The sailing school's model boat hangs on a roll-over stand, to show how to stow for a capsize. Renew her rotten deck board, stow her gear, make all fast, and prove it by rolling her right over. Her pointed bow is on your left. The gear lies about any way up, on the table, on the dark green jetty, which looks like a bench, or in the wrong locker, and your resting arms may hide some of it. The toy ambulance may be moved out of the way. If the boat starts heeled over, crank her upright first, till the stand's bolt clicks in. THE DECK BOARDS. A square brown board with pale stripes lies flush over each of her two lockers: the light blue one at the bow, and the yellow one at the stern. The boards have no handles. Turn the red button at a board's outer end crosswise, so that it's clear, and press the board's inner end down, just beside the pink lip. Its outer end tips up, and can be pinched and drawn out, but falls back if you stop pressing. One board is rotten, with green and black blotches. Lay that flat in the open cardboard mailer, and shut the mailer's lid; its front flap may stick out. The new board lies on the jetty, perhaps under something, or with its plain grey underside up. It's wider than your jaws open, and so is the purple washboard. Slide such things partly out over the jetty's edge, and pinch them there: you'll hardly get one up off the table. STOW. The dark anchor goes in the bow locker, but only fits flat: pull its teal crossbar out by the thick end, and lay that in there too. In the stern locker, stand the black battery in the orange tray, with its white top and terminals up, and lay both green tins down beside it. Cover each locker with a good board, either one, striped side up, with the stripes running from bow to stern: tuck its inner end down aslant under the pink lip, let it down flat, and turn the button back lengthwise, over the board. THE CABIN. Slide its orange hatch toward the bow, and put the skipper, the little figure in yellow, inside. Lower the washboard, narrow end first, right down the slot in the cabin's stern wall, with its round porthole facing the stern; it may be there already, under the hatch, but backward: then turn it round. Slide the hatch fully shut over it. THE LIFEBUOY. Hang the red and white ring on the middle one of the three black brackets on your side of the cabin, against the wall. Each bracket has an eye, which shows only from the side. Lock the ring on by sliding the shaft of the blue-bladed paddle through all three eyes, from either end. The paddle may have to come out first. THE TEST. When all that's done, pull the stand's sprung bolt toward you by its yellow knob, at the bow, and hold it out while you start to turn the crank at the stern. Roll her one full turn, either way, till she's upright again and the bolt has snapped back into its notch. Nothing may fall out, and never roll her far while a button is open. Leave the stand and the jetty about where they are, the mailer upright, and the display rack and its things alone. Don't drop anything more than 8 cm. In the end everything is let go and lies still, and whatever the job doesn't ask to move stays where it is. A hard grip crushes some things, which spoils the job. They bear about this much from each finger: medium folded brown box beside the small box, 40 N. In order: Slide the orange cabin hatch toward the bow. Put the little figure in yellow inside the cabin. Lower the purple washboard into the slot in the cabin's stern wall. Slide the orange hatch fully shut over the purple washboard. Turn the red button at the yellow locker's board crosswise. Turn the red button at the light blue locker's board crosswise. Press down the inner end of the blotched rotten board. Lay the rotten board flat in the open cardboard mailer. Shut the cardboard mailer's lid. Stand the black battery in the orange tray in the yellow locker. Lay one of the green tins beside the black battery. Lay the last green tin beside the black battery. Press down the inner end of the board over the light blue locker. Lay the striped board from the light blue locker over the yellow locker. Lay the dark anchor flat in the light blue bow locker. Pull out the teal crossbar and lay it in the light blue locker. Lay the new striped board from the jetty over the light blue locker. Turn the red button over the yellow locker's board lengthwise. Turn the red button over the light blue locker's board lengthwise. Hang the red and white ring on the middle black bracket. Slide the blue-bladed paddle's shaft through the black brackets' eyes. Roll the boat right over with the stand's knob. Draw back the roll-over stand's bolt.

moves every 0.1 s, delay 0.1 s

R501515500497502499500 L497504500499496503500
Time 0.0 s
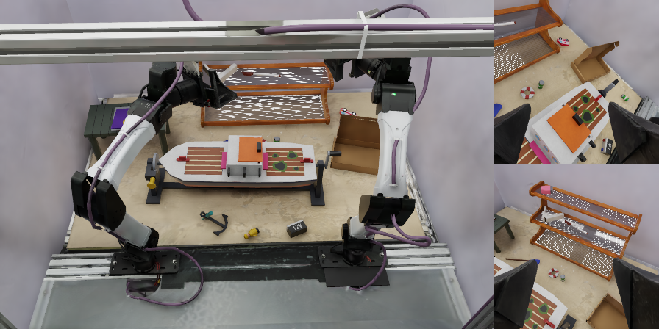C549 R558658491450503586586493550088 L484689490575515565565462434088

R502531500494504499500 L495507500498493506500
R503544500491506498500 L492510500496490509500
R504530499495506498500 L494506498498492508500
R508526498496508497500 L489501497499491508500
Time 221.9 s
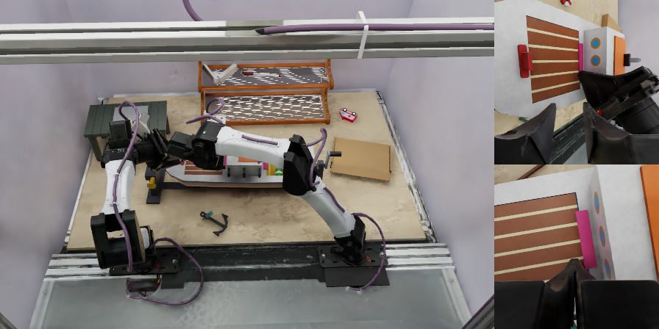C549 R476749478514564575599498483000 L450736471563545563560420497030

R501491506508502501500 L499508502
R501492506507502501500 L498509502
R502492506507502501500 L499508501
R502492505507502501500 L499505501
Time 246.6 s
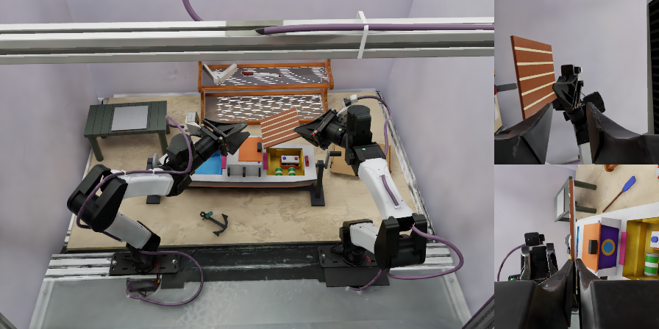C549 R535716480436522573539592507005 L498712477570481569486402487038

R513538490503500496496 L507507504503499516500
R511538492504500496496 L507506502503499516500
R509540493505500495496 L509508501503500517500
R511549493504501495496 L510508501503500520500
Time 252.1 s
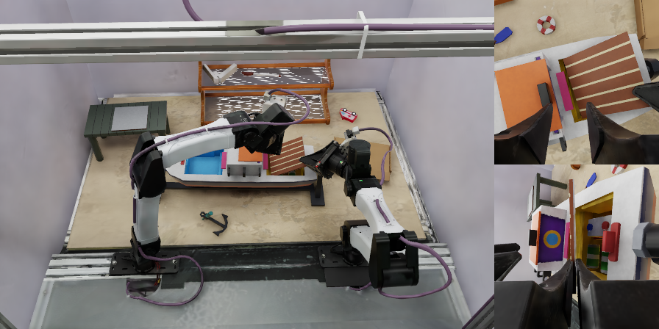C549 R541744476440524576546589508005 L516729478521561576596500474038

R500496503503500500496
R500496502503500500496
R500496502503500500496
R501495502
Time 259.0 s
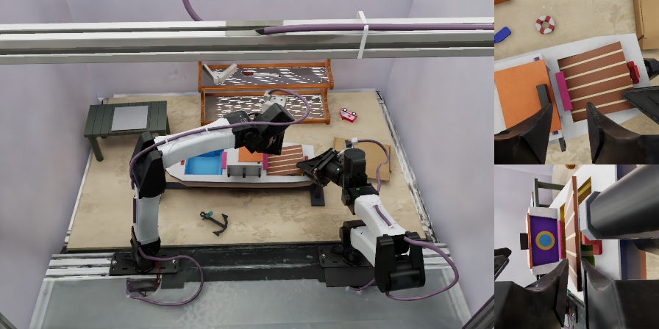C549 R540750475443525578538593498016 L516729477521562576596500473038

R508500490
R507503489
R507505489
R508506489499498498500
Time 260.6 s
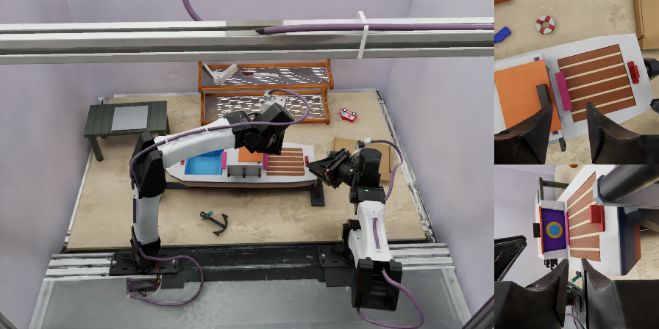C549 R547743468442525578537593497016 L516729477521562576596500473038

R500495500
hold
hold
hold
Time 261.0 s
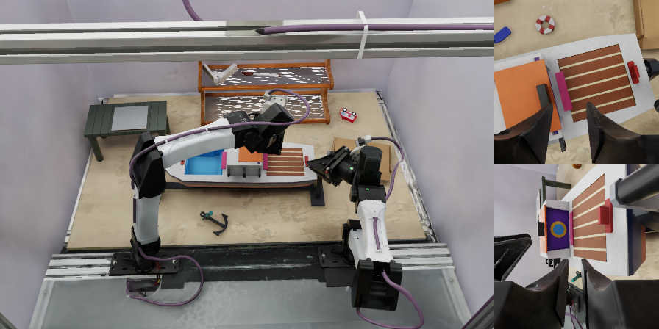C549 R547741468442524578539592500016 L516729477521562576596500473038

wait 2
L498499490498506505507
L496499481496512510507
L492500472494518514505
L488499467492521517500
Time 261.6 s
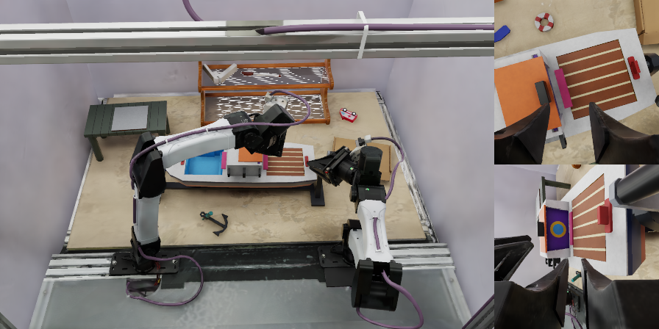C549 R547741468442525578539592500016 L516731475522564574595503470044

L484497467492523517500
L480494468492523517500
L477494469492524516500
L475496469492524516500
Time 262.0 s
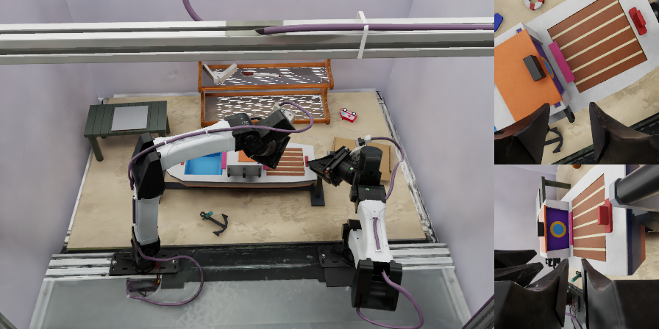C549 R547741468442525578539592500016 L513734467523573564586515451044

L474500470491524517500
L472506471491524518500
L470513471491525519500
L468517472490525520500
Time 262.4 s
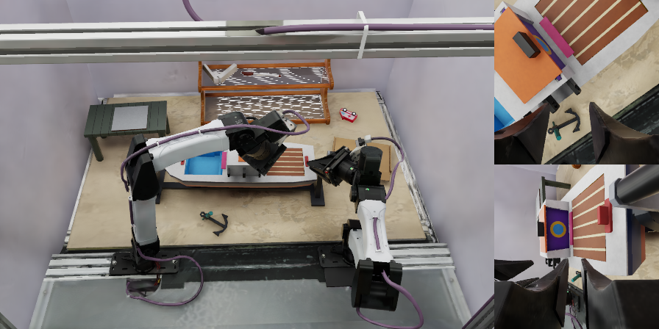C549 R547741468442525578539592500016 L508734460525581553572521434044

L466519473490525520500
L467518474490525520500
L467519475490525519500
L467520477490525519500
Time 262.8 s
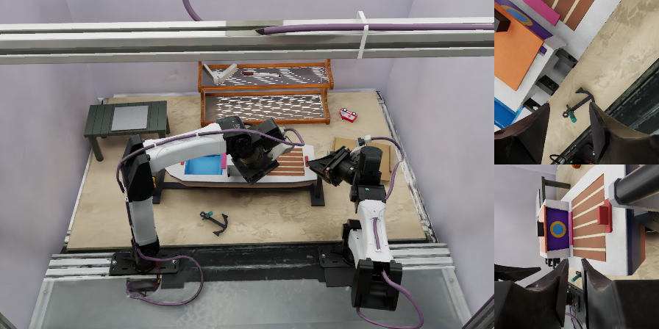C549 R547741468442525578539592500016 L501740454520589542553526419044

L468520478490525519500
L468520479490525519500
L469520481489525519500
L468521481489525519500
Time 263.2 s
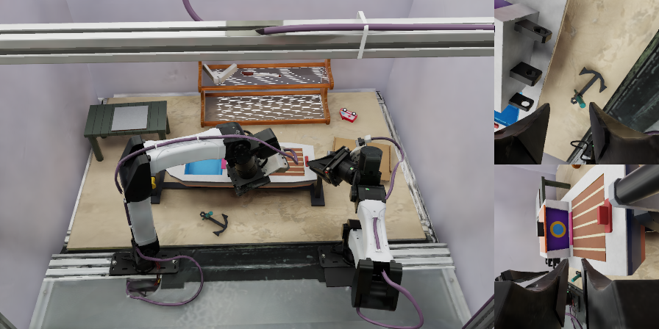C549 R547741468442525578539592500016 L494746450513594532534526410044

L470521483489525519500
L470521484489524519500
L473520485489524519500
L475520486489523519500
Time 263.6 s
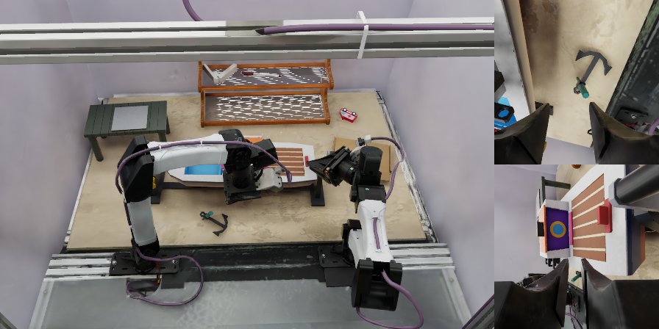C549 R547741468442525578539592500016 L488753447503597523511522403044

L479516488490519516500
L481517489490517516500
L482518489490516516500
L483518489490515516500
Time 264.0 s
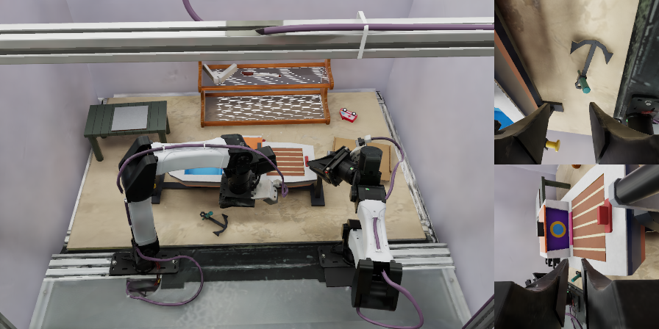C549 R547741468442525578539592500016 L484757445496598518490517402044

L484515490491513515500
L485513490491512514500
L485512491491512514500
L484513490491512515500
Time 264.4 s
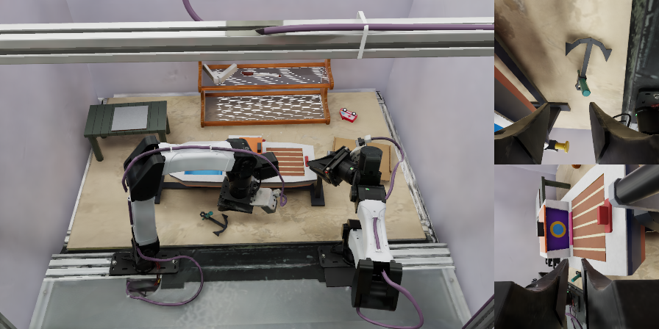C549 R547741468442525578539592500016 L483760445490598515479513403044

L484514490491513517500
L484511490492510514500
L485508491493507512500
L485504492494504509500
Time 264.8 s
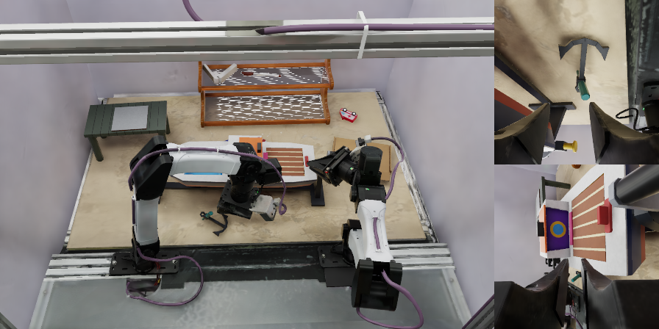C549 R547741468442525578539592500016 L483763444485598513470508405044

L486503493494503509500
L486503492494503509500
L486503493495503509500
L487502493495502508500
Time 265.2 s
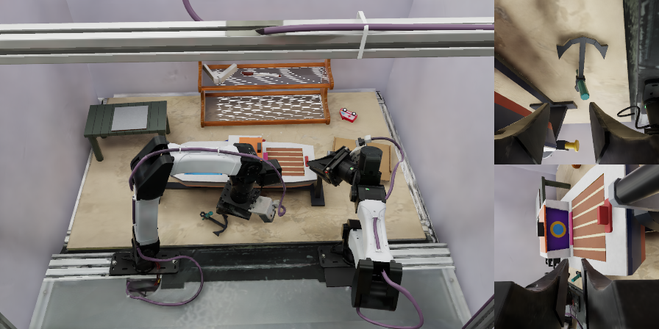C549 R547741468442525578539592500016 L482764443483598512467506406044

L490501494496501505500
L494500496497500503500
L497500498
hold
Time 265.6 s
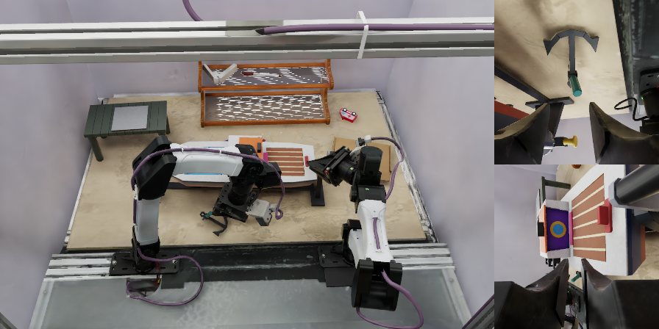C549 R547741468442525578539592500016 L479764442477597509466500406044

hold
hold
hold
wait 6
L500514501501503499481
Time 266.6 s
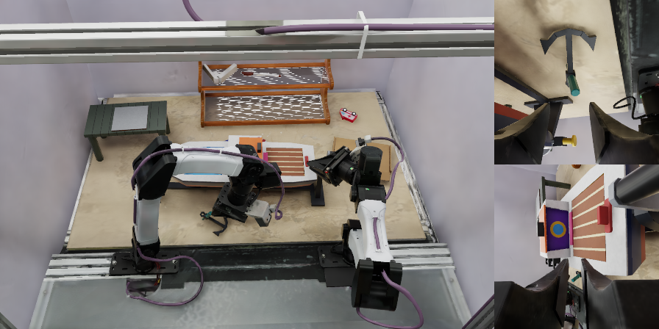C549 R547741468442525578539592500016 L479764442476597508466499406044

L500528500502507499481
L499537500502507499486
L502537501502506498500
L509532503502504496500
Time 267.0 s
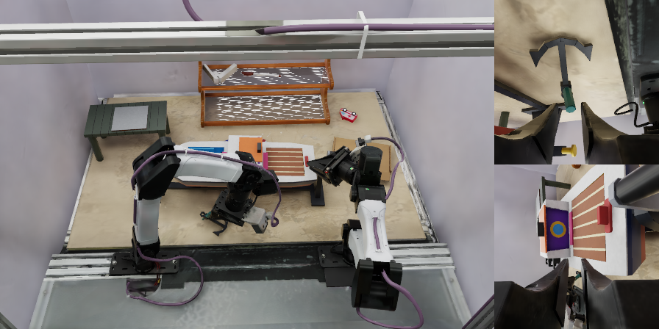C549 R547741468442525578539592500016 L476772441475596507463498407026

L510529504502503496500
L509525503502503497500
L507517502502502498500
L505513502502502498500
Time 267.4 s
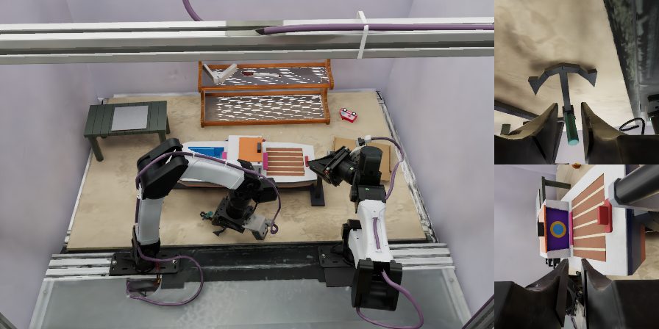C549 R547741468442525578539592500016 L477780441476597508462498408026

L504511502502502498500
L502512501
L501512501
L502512501
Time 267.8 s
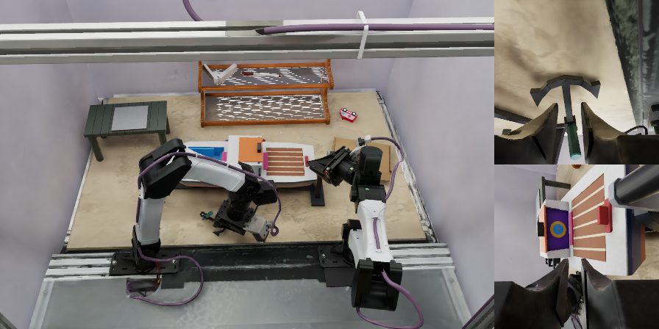C549 R547741468442525578539592500016 L478783441478597508462499408026

L502512501
L501509501
L501507500
L500504500
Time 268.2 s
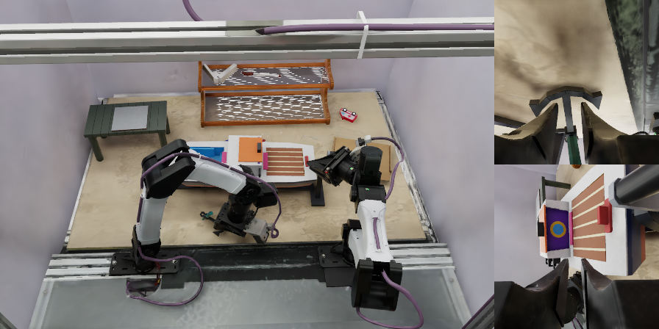C549 R547741468442525578539592500016 L478785441478597508462499408026

L500502500
L500502500
hold
hold
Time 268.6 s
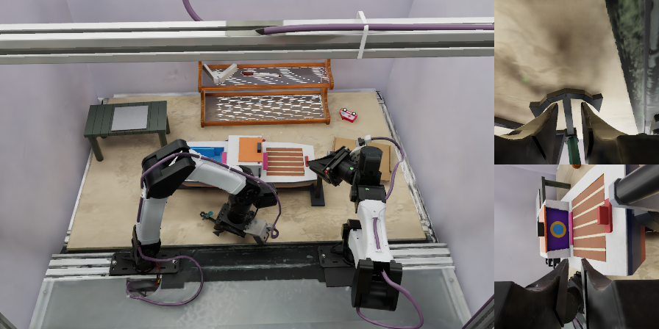C549 R547741468442525578539592500016 L479786441478597509462500408026

L500501500501501500474
L500500501501501500474
L500500501501501500484
L500500501501500500492
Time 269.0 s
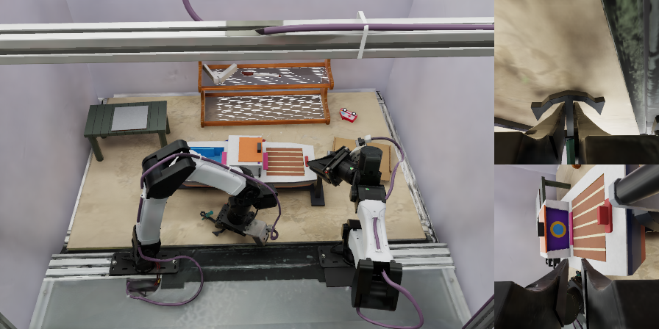C549 R547741468442525578539592500016 L479786441478597510461500408008

L500500501500500500492
L500500500500500500492
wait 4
L500485500501501499492
L500470499502502497492
L501462499503503496492
